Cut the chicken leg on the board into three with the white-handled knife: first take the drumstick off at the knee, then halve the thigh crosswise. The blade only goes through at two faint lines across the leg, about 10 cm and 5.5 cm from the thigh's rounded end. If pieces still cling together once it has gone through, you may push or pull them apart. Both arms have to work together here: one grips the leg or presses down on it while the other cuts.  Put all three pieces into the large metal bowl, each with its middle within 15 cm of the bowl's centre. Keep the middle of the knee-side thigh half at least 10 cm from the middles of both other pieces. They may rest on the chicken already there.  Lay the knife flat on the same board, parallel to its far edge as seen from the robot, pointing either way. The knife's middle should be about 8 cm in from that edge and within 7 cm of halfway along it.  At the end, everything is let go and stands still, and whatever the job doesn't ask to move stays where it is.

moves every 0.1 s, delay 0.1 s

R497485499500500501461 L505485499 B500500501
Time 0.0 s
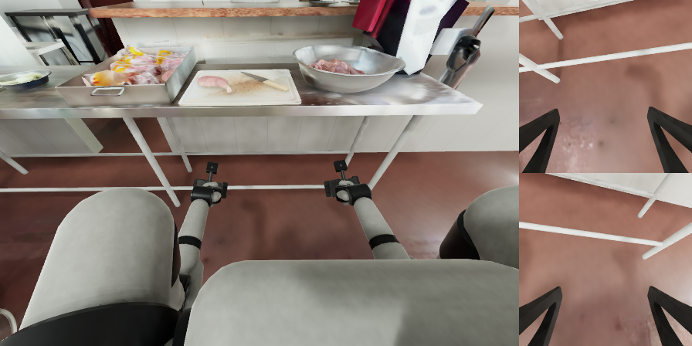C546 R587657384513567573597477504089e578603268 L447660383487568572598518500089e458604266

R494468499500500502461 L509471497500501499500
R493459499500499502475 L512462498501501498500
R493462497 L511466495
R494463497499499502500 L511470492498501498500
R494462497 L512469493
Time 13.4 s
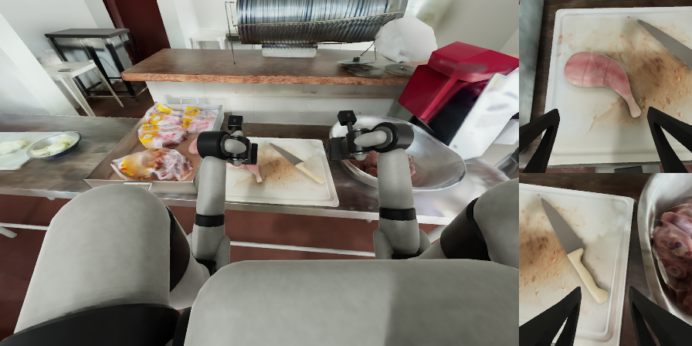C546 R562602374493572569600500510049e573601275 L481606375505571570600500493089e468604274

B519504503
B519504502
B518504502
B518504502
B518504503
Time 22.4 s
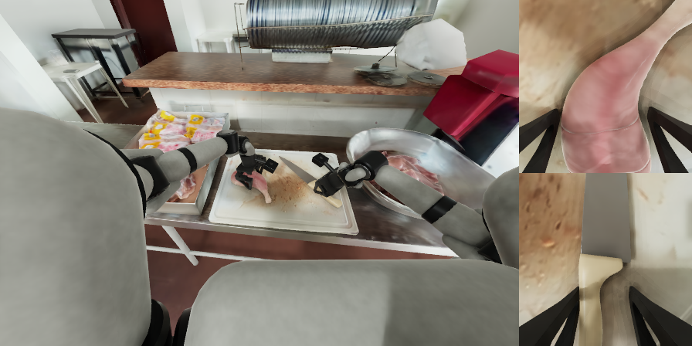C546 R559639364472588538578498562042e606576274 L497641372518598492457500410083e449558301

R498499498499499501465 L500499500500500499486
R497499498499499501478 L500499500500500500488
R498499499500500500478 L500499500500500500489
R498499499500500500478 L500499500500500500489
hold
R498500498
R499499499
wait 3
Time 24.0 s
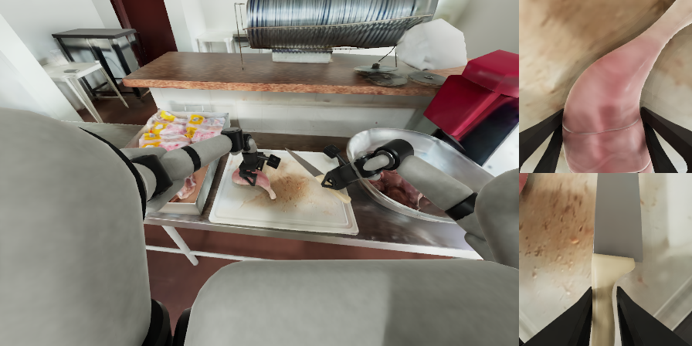C546 R561626360458585533579517558023e612573270 L499639375518598493470499405074e451558301

R508472494494502511490 L518493509501490499490
R506466496494504514490 L519494511501487499490
R508464501494505515490 L520495512501485499490
R506467502493505515490 L520496511501485499490
R502472503492505516490 L521496511501485499490
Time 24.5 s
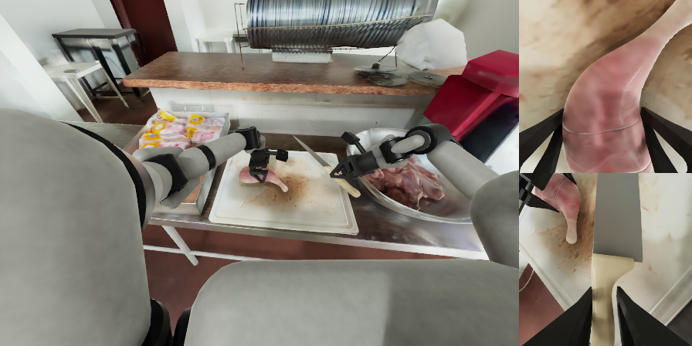C546 R564612356440576525575543549023e615570268 L506638379518598498492499400074e457560304

R498472507494505516490e501489508 L520496511501485499490
R491476508494505516490e500490509 L515499508501492499490
R491480509494505514490 L508504504
R488488507493506514490 L502503503501500500517
R480491505492506515490 L500500502501500500517
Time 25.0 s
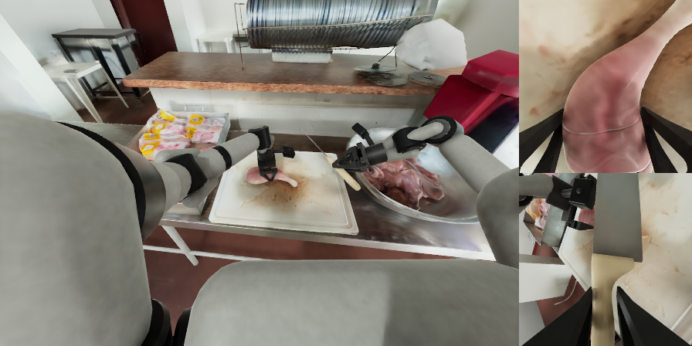C546 R561603358423560522563569534023e614569271 L512640381519598501508499400076e464562305

R475496504492507515490e495502505 L502496503501500499512
R472502502491507514490e498500502 L502496502
R473505501492507512490 L499483501
R476503504494508510490 L495470500501500498500
R471505500494506511490 L485469499502499492460
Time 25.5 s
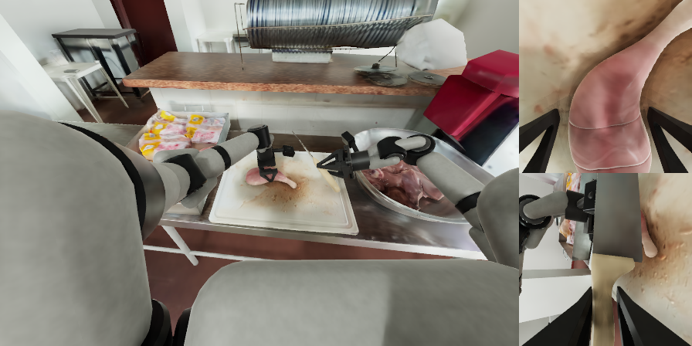C546 R548605358413543523547587516023e610574271 L513636382521598502508501400089e462562305

R469509496493505510490 L475478496501497487460
R469510495494506509490e497504496 L467492494500496485460
R470507496495506508490e499501496 L466499493501496485460
R473507494495505507490 L470504491501496484462
R475506496496505507490 L471507492501496483479
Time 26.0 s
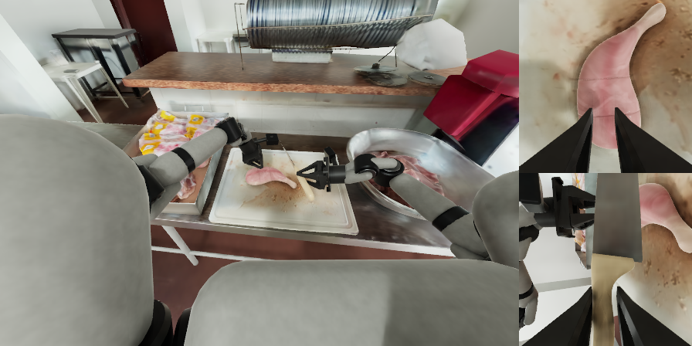C546 R532612354409532527534594500023e607579269 L503627381545589507512502401011e445563298

R483502498498503504490 L480508494500498491500
R482501497498502504490e500497501 L490510494499499497500
R483503498498504504490e501495501 L500506497500500497500
R485502497498503504490 L500506498500500497500
R494497502500502502490 L499505498
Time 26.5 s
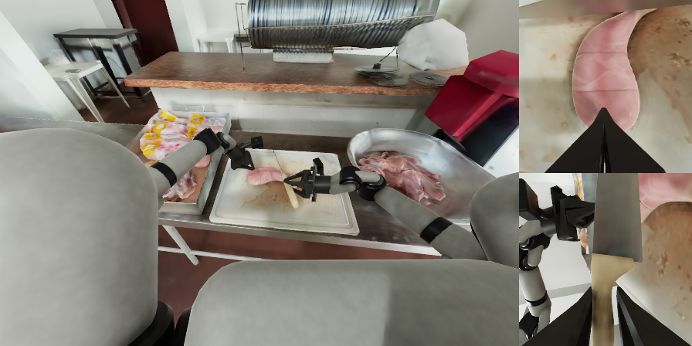C546 R522617351409527530526596492023e605583268 L496630379556583509514501401000e438567291

R493497502500502502490 L499503500
R491498501500502503490 L500501501
R489499499499502503490e501495503 L500502501
R491500499e502493503 L500503500
R494499500500501501490 L500503500
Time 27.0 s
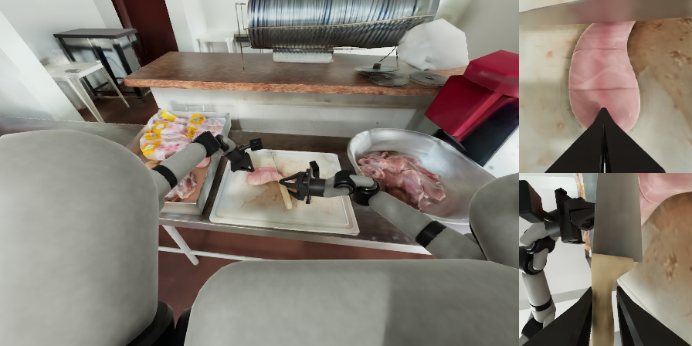C546 R517619349408525531523597490023e604584267 L496631379556582508514500401000e439568291

R499495507501503501490 L500502500
R497496504 L500502500
R496497502
R497495503
R498495503e502494504
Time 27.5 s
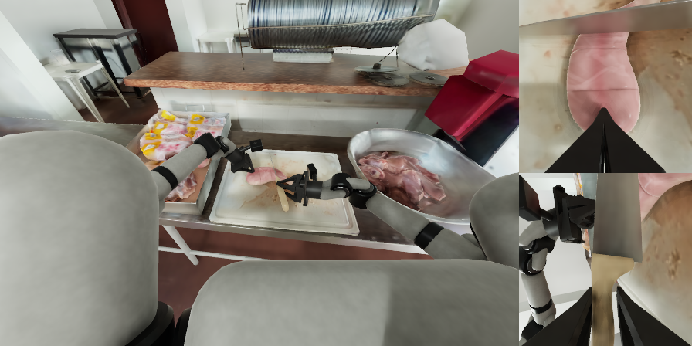C546 R516619350409524533522597489023e604583267 L496632378557582508514500401000e439569291

R499496503e502493504
R500496502
R504495506
R504495506
R502496504
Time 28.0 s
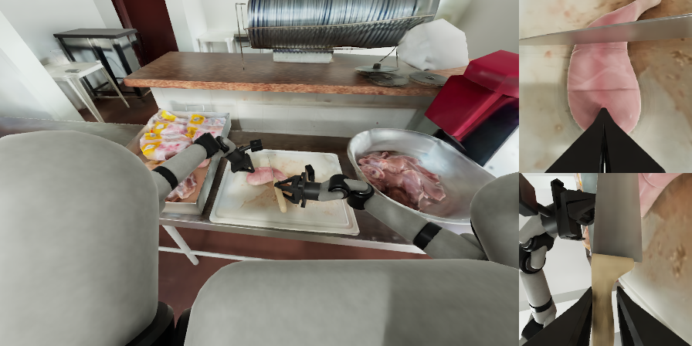C546 R515619349408524532521597489023e604583268 L496632379557582508515500401000e439569291

R501498502
hold
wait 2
R494501502500500501490 L499501500
R487503503 L499503500
R488504508 L499503500
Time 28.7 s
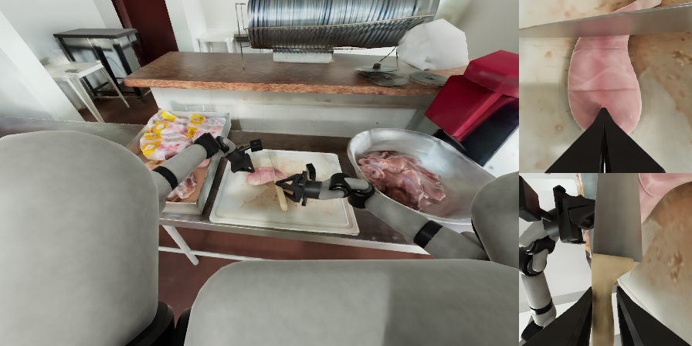C546 R515620351409524534521597489023e604583269 L496632379557582509514500401000e439569291

R490503511 L499503499
R496503515 L499503498
R498503514 L499502498
R498504514 L499502499
R499504515 L499502499
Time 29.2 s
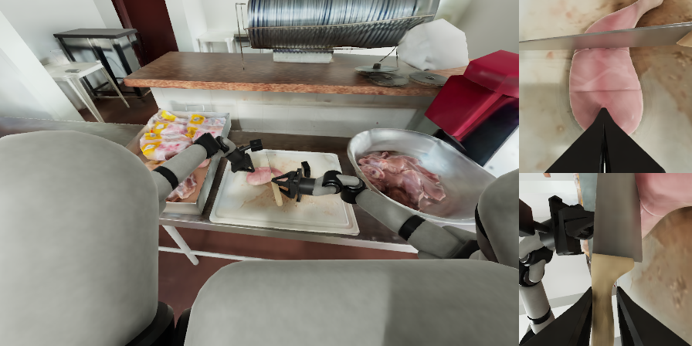C546 R513622357409523533520597489023e599585273 L496632379557582509514501401000e439569291

R500504508 L499502498
R501503500 L499502498
R503505492 L499502498
R503506487 L499502498
R504507484 L499502498
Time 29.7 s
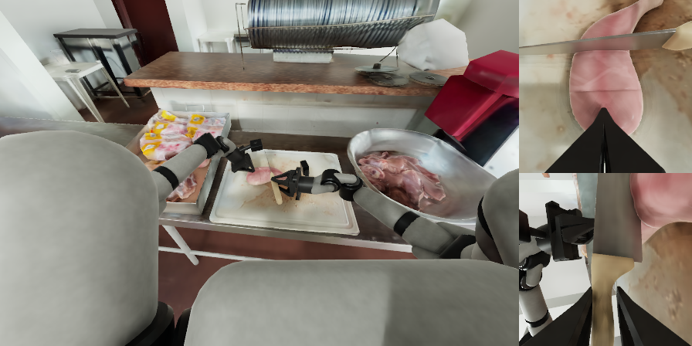C546 R513624358408523533520597490023e597585275 L496632379557581509515501401000e439569291

R504508483 L499502498
R505510482 L499502498
R505513481 L499502498
R505514480 L499502498
R506515479 L499502498
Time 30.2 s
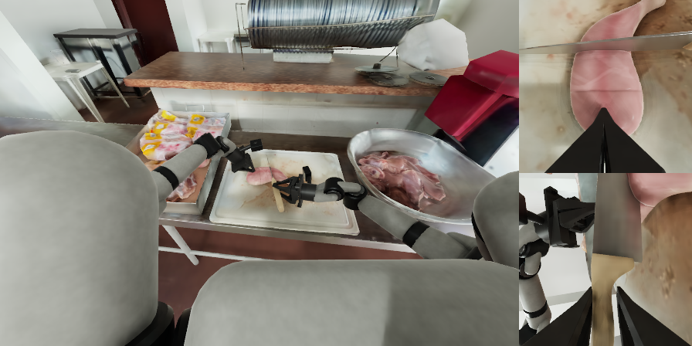C546 R514625352408521534519598491023e600585270 L496632379557581509515501401000e439569291

R504511486 L499502498
R500503494 L499501498
R505500495 L499501498
R511497494 L499501499
R519497495 L499501498
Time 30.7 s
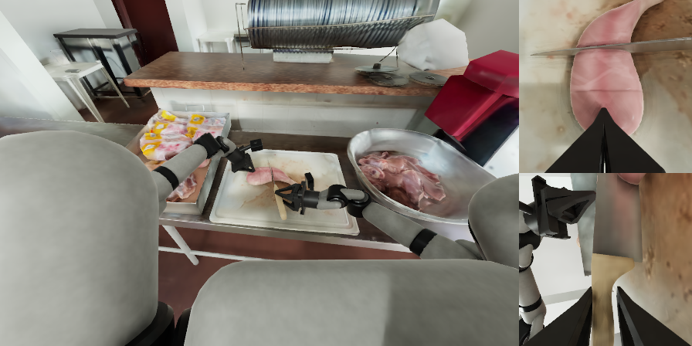C546 R516628347408523533520597490023e603585267 L496632379557581509515501401000e439569291

R524497497 L499501498
R525497497
R524496497
R513484498 L499501498
R503472500 L499501498
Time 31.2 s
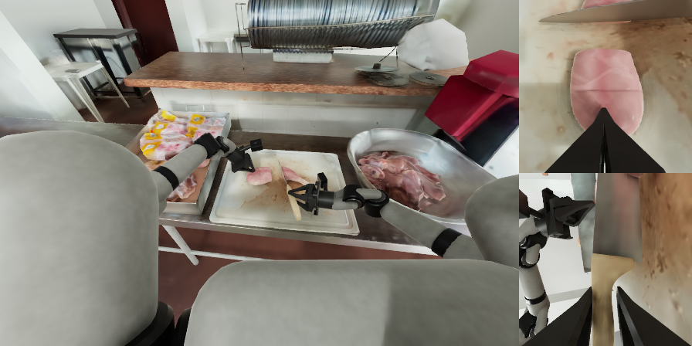C546 R527626346409523534520597490023e608580264 L496632379557581509515501401000e439569291

R487471502
R479476506 L499501498
R472487505
R467494501
R475499501 L499501498
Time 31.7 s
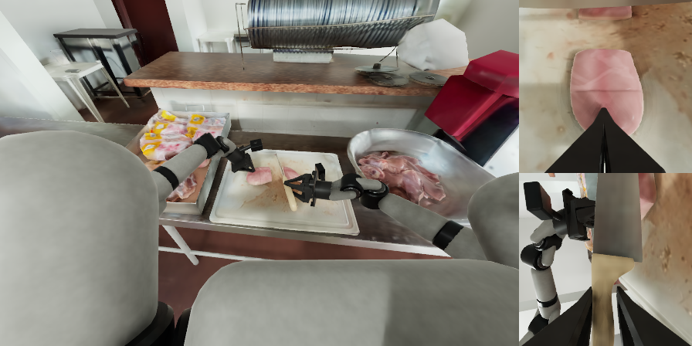C546 R521617348409522534520597490023e609579266 L496632379557581509515501401000e439569291

R482500502 L499501498
R485500503 L499501499
R484500501 L499501498
R486500501 L499501498
R489500501 L499501498
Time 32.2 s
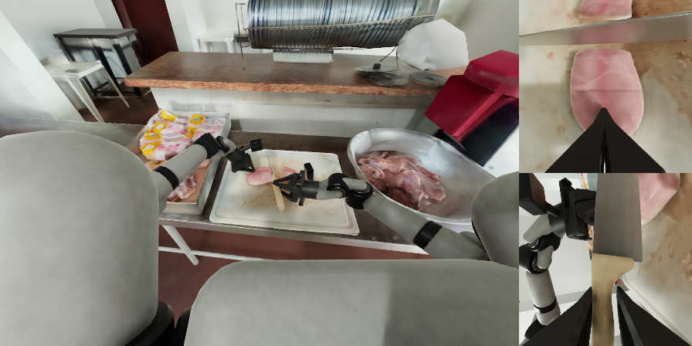C546 R513617349408522534519598490023e604582268 L496632379557581509515501401000e439569291

R491500500 L499501498
R491500498e499496505 L499501498
R490500498e499495505 L499501498
R491499498
R495498500
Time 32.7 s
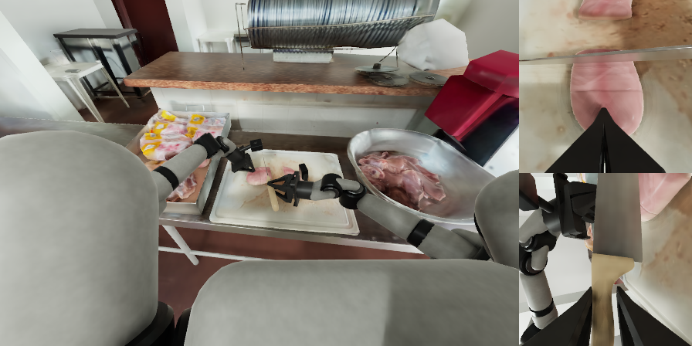C546 R509618349409523534520597489023e603583270 L496632379557581509515501401000e439569291

R495499499
R496499498 L499501498
R497499498
R497500498 L499501498
R497500499 L499501498
R497499499 L499501498
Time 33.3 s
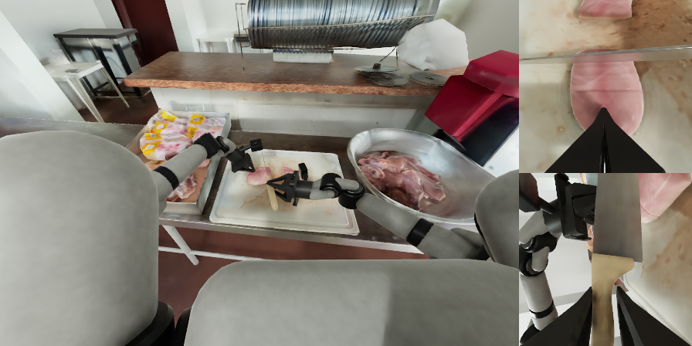C546 R508618349409522534520597489023e602583270 L496632379557581509515501401000e439569291

R498498499 L499501498
hold
L499501498
R491502499501501499490 L499502499
R482504497 L499503498
R477503498500501500490 L499503498
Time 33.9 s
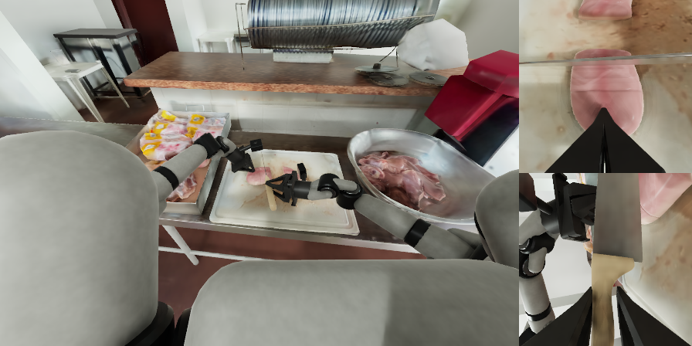C546 R506618349409524535522597490023e601583271 L496632379557581509514501401000e439569291

R480503502 L498503498
R490506509e492499510 L498503498
R497507512e494495513 L498503498
R502503517 L499503498
R503504517 L499503498
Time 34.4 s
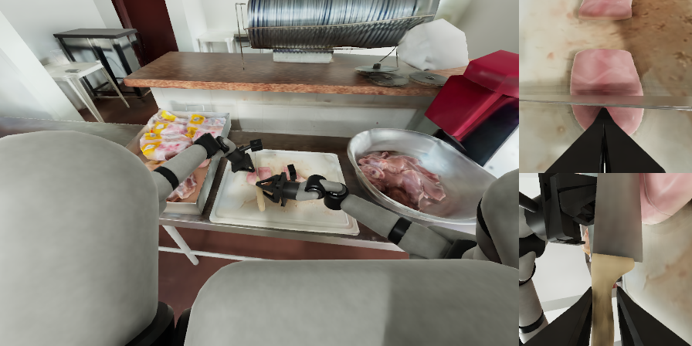C546 R500622353410525536523597490023e596585275 L496632379557581509514501401000e439569291

R501503516 L498503498
R500500518 L498503498
R503501511 L499503497
R505502504 L500503496
R506504496 L500503496
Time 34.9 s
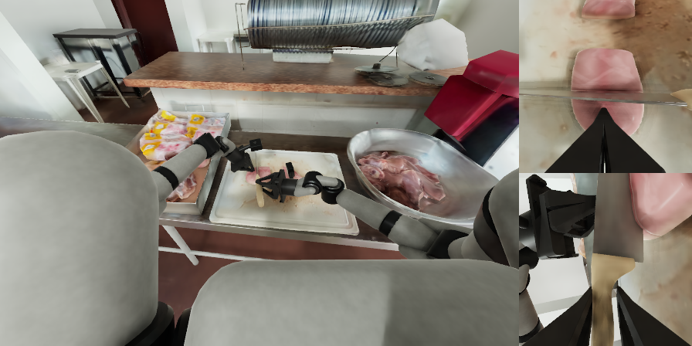C546 R499624357409525534522597489023e593585278 L496632380557581510515502401000e439569291

R507505491 L500503496
R508507487 L501502497
R508509484 L501502497
R508510484e512496490 L501502497
R508512483e511495490 L500502497
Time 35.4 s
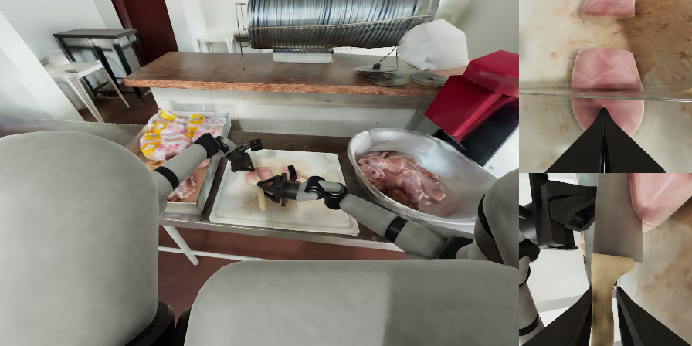C546 R500625353409523536521597491023e595586275 L496632380557581510515502401000e440569291

R508513481 L500502497
R507511481 L500502497
R504505488 L500502497
R502502495 L500502497
R507499495 L500502497
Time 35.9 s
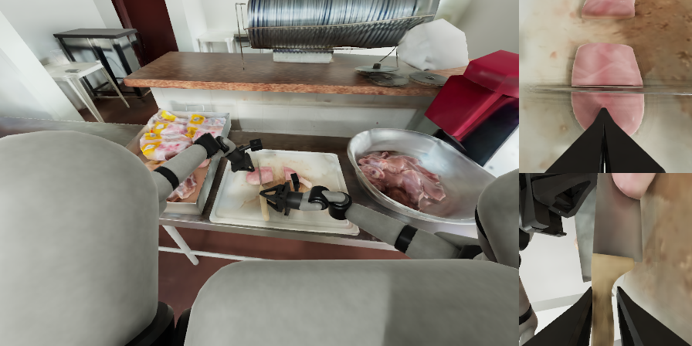C546 R502628347410524536522597491023e599585271 L496632380557581510515502401000e440569291

R512496493 L500502497
R519495492 L500502497
R523495494 L500502497
R517488501 L500502497
R509480508 L500502497
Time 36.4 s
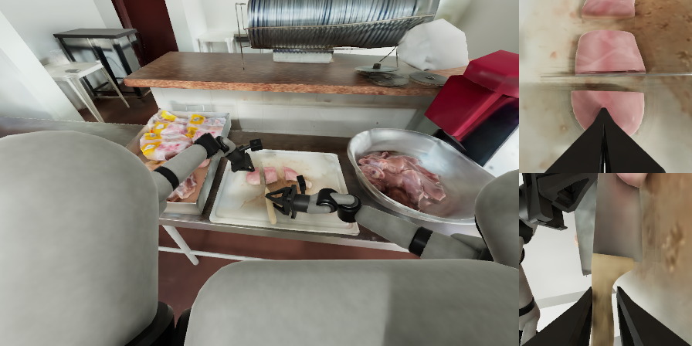C546 R509627344410525535522597489023e604581269 L496632380557581510515502401000e440569291

R502479509 L500502497
R500479510 L500502497
R500483509 L500502497
R499486506 L500502497
R499486506 L500502497
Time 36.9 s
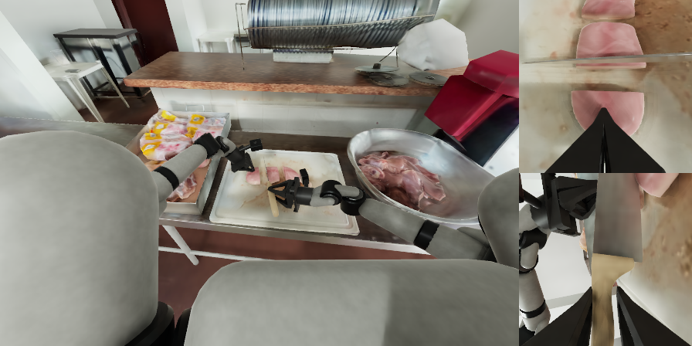C546 R509621347410525535522597489023e605579270 L496632380557581510515502401000e440569291

R498486506 L500502497
R498486506 L500502497
R498486505 L500502497
R499487505 L500502497
R499489505 L500502497
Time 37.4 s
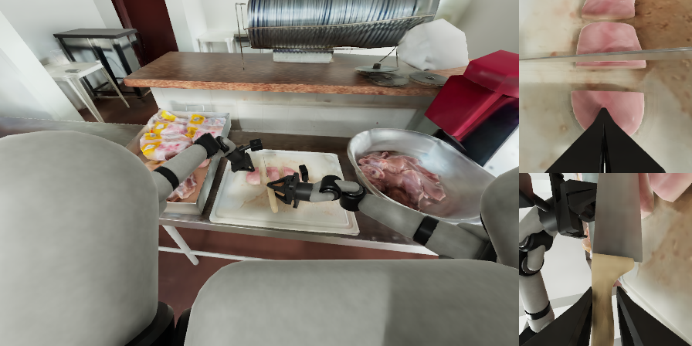C546 R508618348410525535522597489023e605578272 L496632380557581510515502401000e440569291

R500491503 L500502497
R500493502 L500502497
R500494502 L500502497
R501494502 L500502497
R501495502 L500502497
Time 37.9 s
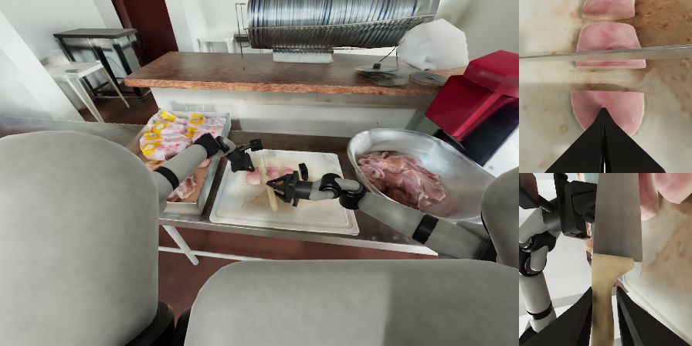C546 R508617349410524535522597489023e605578272 L496632380557581510515502401000e440569291

R500496501 L500502497
R500497500 L500502497
R500497500 L500502497
R500498500 L500502497
L500502497
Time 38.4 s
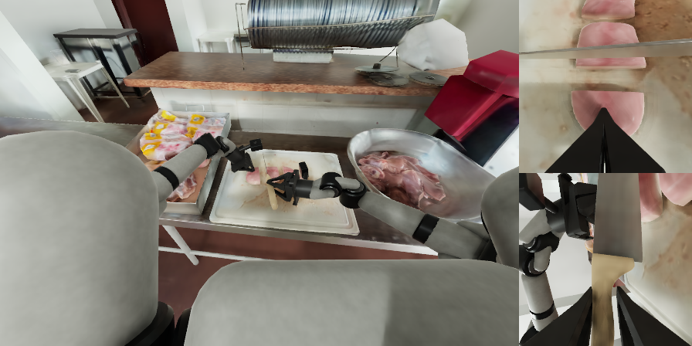C546 R508616349410524535521597490023e605578272 L496632380557581510515502401000e439569291

L500502497
R503498501502496496490 L493489495
R506497502504492492490 L487476493
R508496506505492491490 L482469493
R509496507505492490490 L481463499501501500540
R508497506505491490490 L478460503502501500540
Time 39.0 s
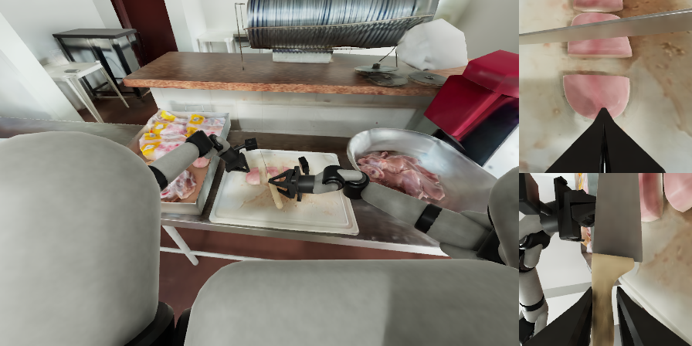C546 R510615349409530527531595497023e605574276 L490628376556582507515498401005e434566288

R507496507505492491490 L479464506502500500540
R508496510506491491490e498479518 L480467506502500500520
R511497512507489489490e496476521 L480468504501501499507
R513495515508488488490 L478466505
R510495514508487488490 L477465506
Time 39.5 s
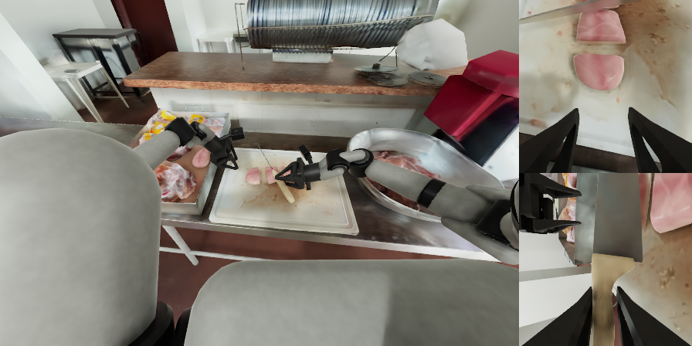C546 R517614354413548514550585515023e603565285 L478616376556582507515498401049e428559286

R509497515508487489490 L478466505
R511496519509488490490 L478467504
R512495522510488490490 L488474505
R512497521510488490490 L497482505
R512498522510488491490 L504488503
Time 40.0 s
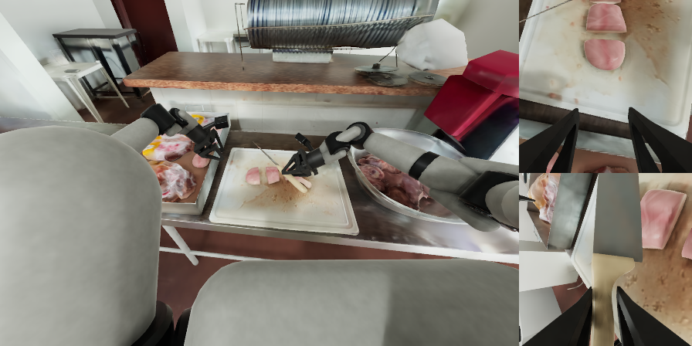C546 R523615361422563504559571538023e598559293 L469608377556583508516499401049e424555284

R512499522510488491490 L504488503
R512499522511488490490 L504488503
R512501522511487490490 L504489502
R511504522511487491490 L503490503
R512504522511488491490 L502492502
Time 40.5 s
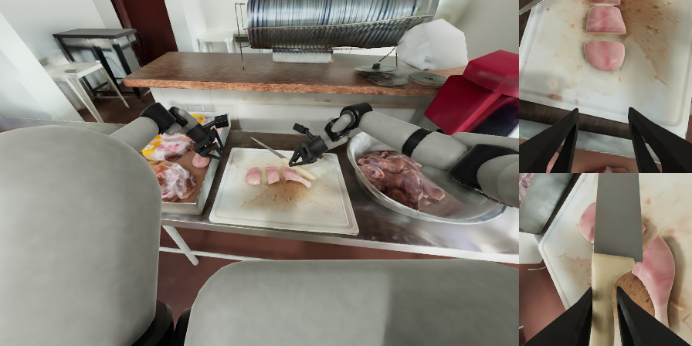C546 R531616374435576502559549565023e592551300 L469607377556582508515499401049e424554284

R512504522512488492490 L501494501
R511505521512487492490 L501497500
R512507520512487492490
R511508519512487492490
R510508519512487492490
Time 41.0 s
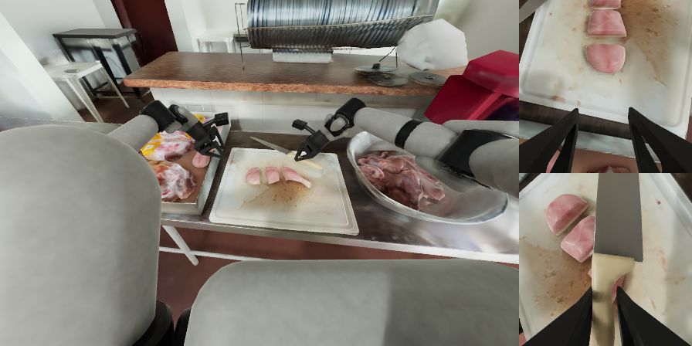C546 R537619385445583507550526583023e587547302 L470606377556582508515499401049e424554284

R510510517513487493490
R509510515513487494490e497506500
R510513513512488493490
R508515511512488494490
R507516511513488495490
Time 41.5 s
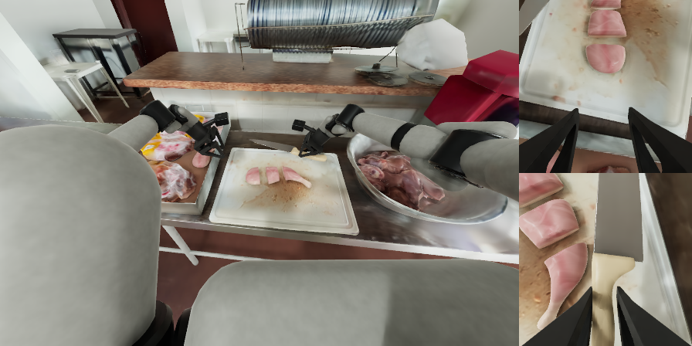C546 R543622394454587516531498595023e585548303 L469606377557582508515499401049e424554284

R506515510513488496490
R506514510514489496490
R504514506514489496490
R503515504515488497490
R503516502510492498490
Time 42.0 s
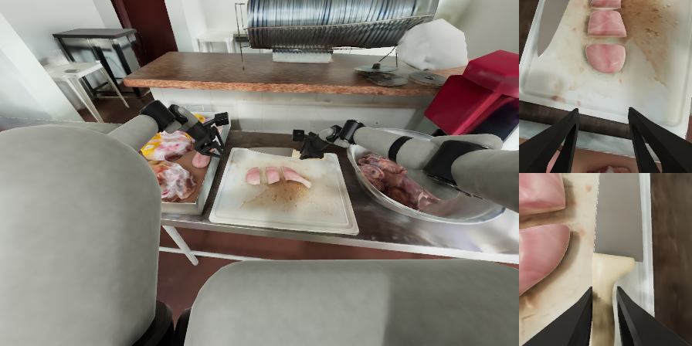C546 R544629399455585528508473596023e585553303 L469606377557582508515499401049e424554284

R506518500504497498490
R500513499
R495509499
R497503501501500501517
R499501501501500501517
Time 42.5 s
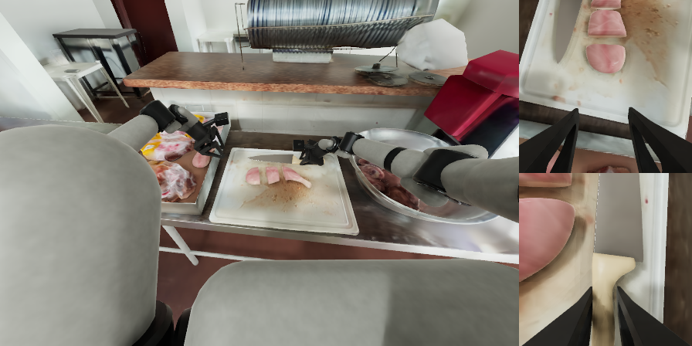C546 R545636398455584530503468595024e583557303 L469606377557582508515500401049e424554284

R501502500501500500515
R501502499
R501493498
R501486498
R503482499
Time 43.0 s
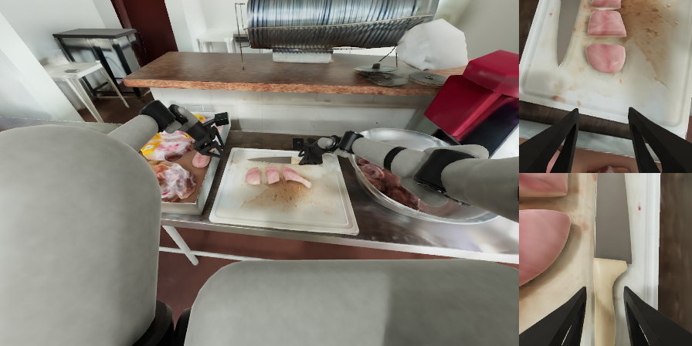C546 R544634399454583532504466594038e584557302 L469606377557582508515500401049e424554284

R507489500
R507494498
R504495496
R504495496
R504493498
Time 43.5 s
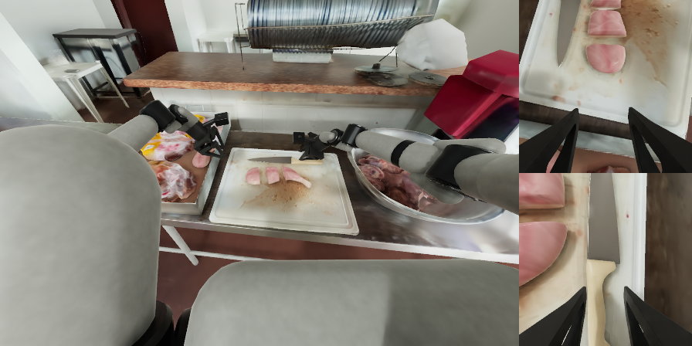C546 R544627399454582533504465594038e587553302 L469606377557582508515500401049e424554284

R504493498
R504495497
R504496496
R504499496
R504501496
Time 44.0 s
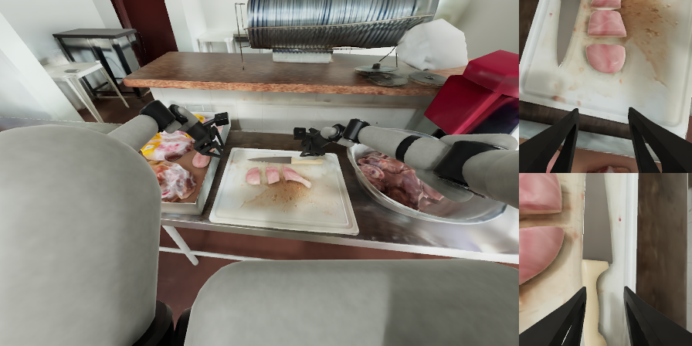C546 R544623400454582534505464593038e588552301 L470606377557582508515500401049e424554284

R503503496
R503503496
R503503496
R503503496
R503502497
R502501498
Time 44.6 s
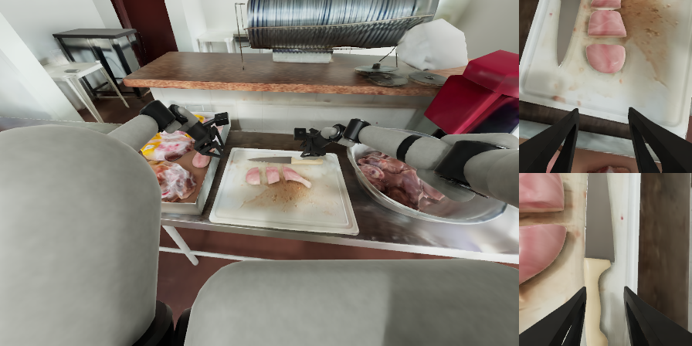C546 R545624399454583533504465594038e588551301 L470606377557582508515500401049e424554284

R500500499
hold
hold
R496498495497507500538
R493496490495515500538
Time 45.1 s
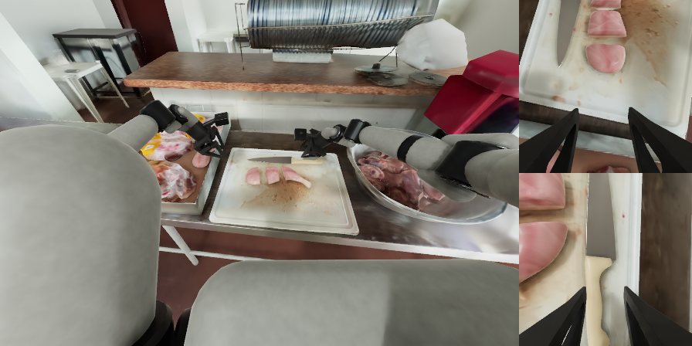C546 R545624398455584532506467594045e589551301 L470606377557582508515500401049e424554284

R491493490496517500524
R495491493497518500506
R497493493496518500500
R495496491496518500500
R493498491497518501500
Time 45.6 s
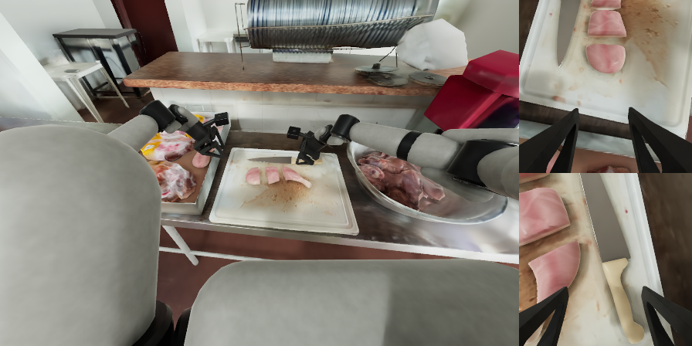C546 R541623392465587535535478591076e591549300 L470606377557582508515500401049e424554284

R490499490497518503500
R491501490498518505500
R490503489498518506500
R490506488499517508500
R490507489500517509500
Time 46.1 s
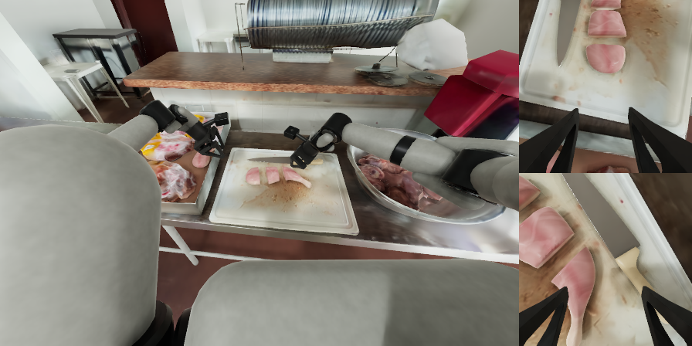C546 R537623387472587540563486576076e591555298 L470606377557582508515500401049e424554284

R492509489500516508500
R495510491500514507500
R495507493500511506500e497530488
R496502497500506503500e496522492
R496503498501505503500
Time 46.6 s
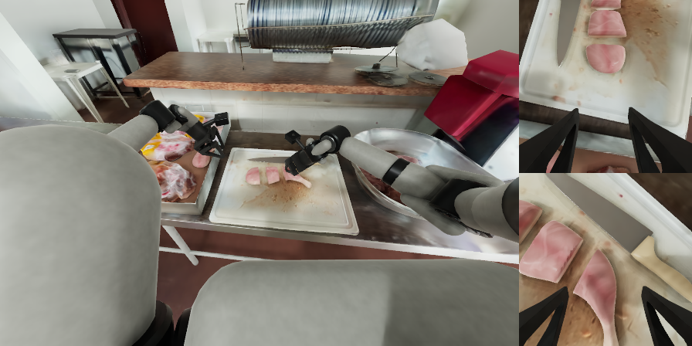C546 R534626382471584546580495560076e592568294 L470606377557582508515500401049e424554284

R497502498501507503500
R497502498501508504500
R495502497501508505500
R496502497501507505500e490527487
R499501500501505503500e491521491
